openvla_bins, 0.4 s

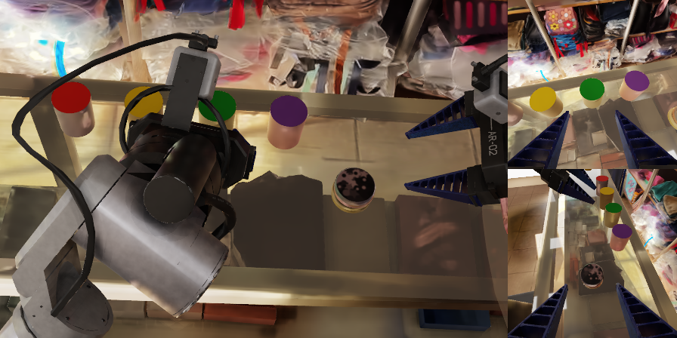R 178 -12 752, -85 17 50, 13 -86 50, 66. L -54 -47 760, 13 -38 92, 97 22 -4, 63. Camera 738, 8 -49 -87

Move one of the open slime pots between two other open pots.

128 128 128 128 128 128 162 128 129 123 128 128 128 159
